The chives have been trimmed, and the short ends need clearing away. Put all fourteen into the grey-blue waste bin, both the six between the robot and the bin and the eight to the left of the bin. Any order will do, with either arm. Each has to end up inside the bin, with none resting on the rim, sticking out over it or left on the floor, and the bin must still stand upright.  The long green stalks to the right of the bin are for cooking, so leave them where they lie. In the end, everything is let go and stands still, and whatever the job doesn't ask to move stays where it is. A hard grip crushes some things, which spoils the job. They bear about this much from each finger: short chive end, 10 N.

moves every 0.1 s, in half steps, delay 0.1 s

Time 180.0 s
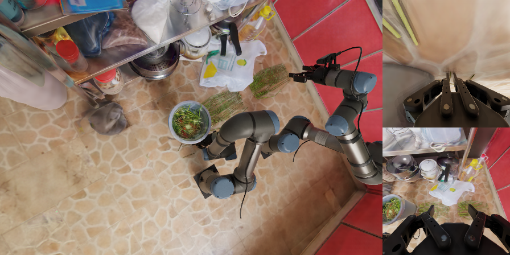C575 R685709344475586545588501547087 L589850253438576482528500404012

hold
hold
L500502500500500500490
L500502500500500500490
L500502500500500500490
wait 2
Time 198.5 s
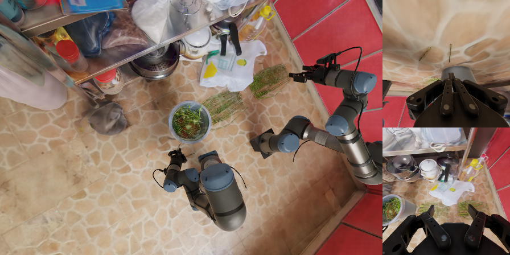C575 R685709344475586545588501547087 L562828242530573561410500544003

L498426477
L498430477
L499430479
L501430478
L499430481
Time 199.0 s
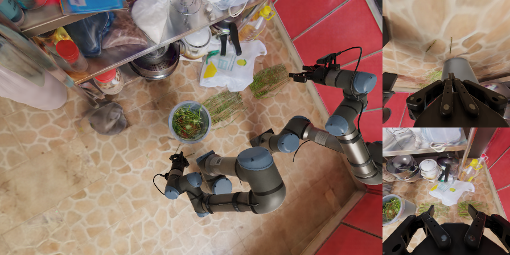C575 R685709344475586545588501547087 L563814238530573561410500544003

L500430483
L501430485
L501428487
L502426489
L504420494
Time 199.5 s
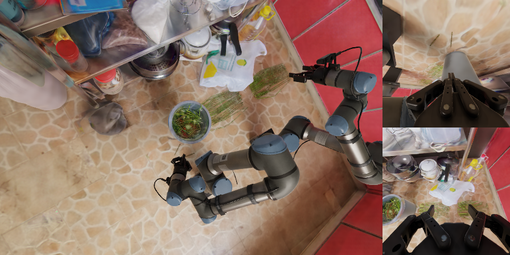C575 R685709344475586545588501547087 L563796234530573561410500544003

L506416500
L511408517
L516404532
L519418553
L519436563
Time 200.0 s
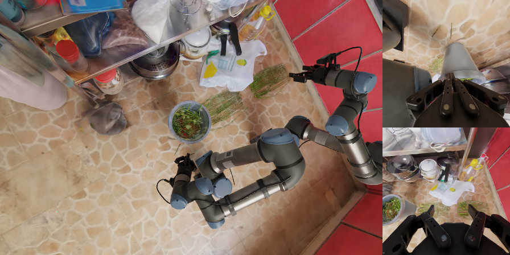C575 R685709344475586545588501547087 L565778238530573561410500544003

L520462572
L517474570
L517492570
L517498568
L517508570
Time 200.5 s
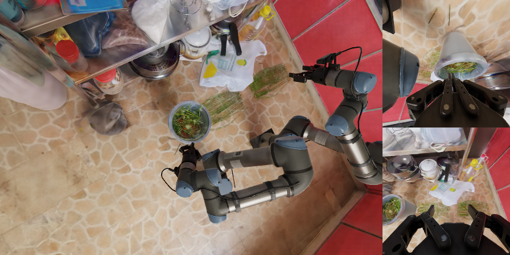C575 R685709344475586545588501547087 L570771255530573561410500544003

L517512568
L517520568
L516522567
L516526567
L516528567
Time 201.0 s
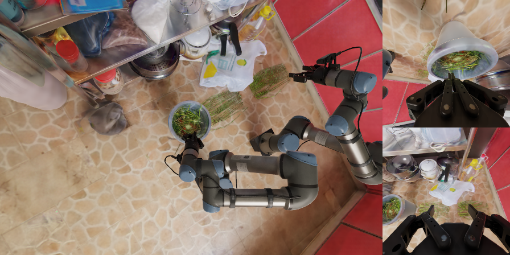C575 R685709344475586545588501547087 L573774269529574561410499544003

L515532565
L517534564
L516538562
L517542564
L514538550
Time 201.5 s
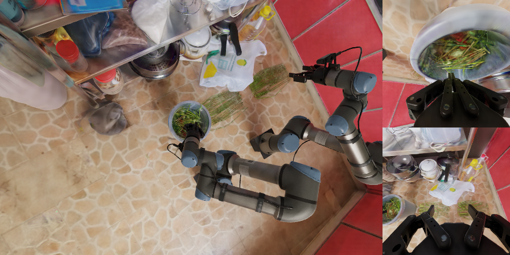C575 R685709344475586545588501547087 L577782284529573561410499544003

L512530538
L506516517
L503508508
hold
hold
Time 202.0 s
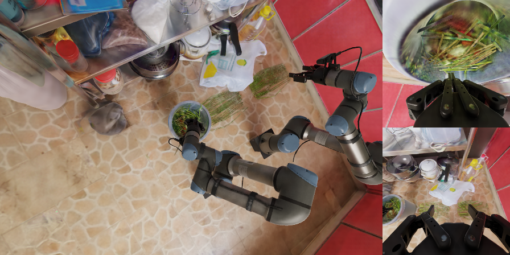C575 R685709344475586545588501547087 L578786289530573561410500544003

L500500500500500500514
L500500500500500500510
L494494485500500500510
L489486470
L474470431498500501500
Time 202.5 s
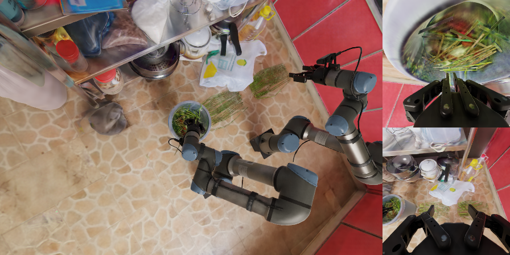C575 R685709344475586545588501547087 L578785288530573561410500544013

L465458404495500504500
L454450376490500508500
L453452372486500509500
L452468369481500511500
L452484369479500512500
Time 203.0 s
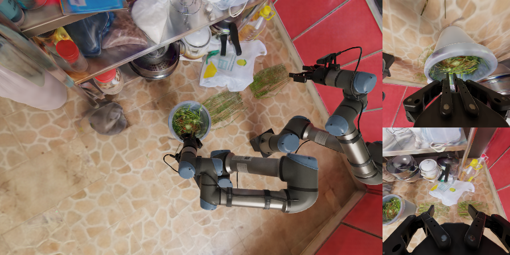C575 R685709344475586545588501547087 L569776262526579555410500544013

L456522386477500513500
L460548404478500510500
L469594433476500509500
L474620448473502508500
L483642472474502510500
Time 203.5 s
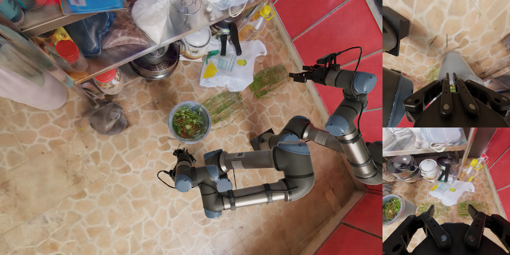C575 R685709344475586545588501547087 L560789241519590539410500544013

L488644485476502509500
L494646500476502511500
L498648507474502512500
L508646516477502513500
L515644522481500511500
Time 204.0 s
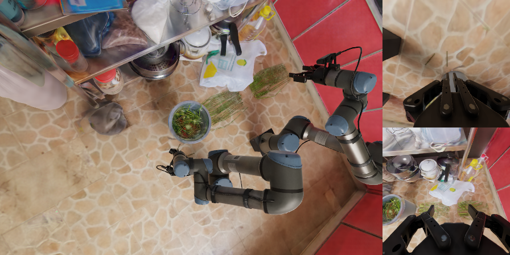C575 R685709344475586545588501547087 L558819240512597522411501545013

L522624524486500509500
L525608523489500506500
L523572515
L517550511
L506520504
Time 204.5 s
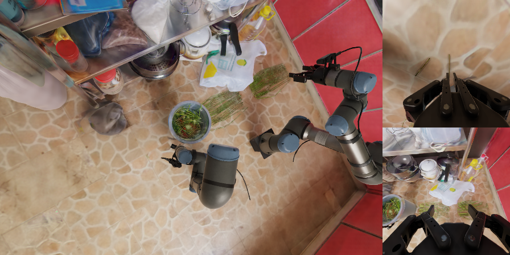C575 R685709344475586545588501547087 L563843245507599513411500546013

L503508501
hold
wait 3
L495512493495500504500
L492524484491500505500
L495530487491498503500
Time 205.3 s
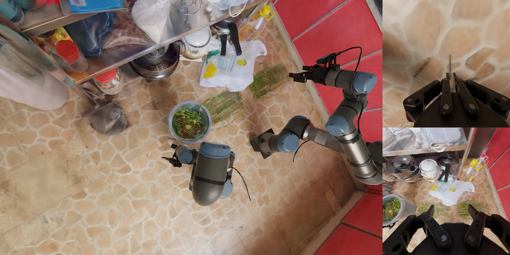C575 R685709344475586545588501547087 L563847244505599511411500546013

L498524494
L501516502
L500512500
L500508500
L500504500
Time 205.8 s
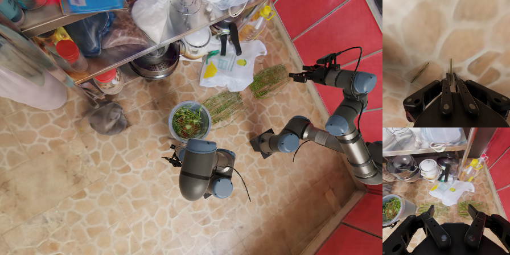C575 R685709344475586545588501547087 L563850243505599509411500545013

hold
hold
hold
hold
L500502500500500500490
L500502500500500500490
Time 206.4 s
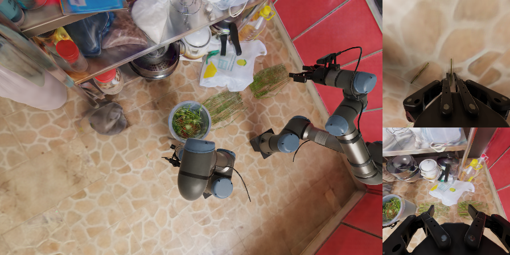C575 R685709344475586545588501547087 L563851243505599509411500545013

L500502500500500500490
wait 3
L500498500
hold
L500494500
L500494500
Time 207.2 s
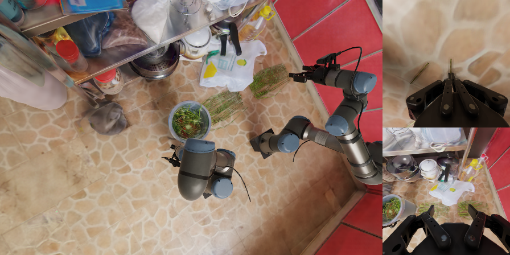C575 R685709344475586545588501547087 L563851243505599509411500545003

L500492500
L502494499
L502496499
hold
hold
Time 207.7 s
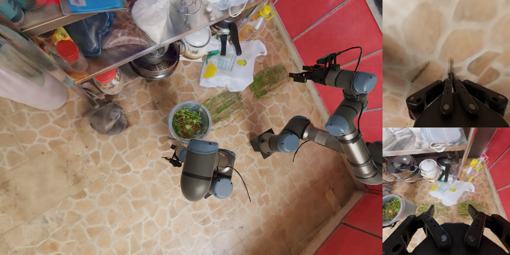C575 R685709344475586545588501547087 L563850243505599509411500545003

hold
hold
hold
L500498500500500500514
L500500500500500500511
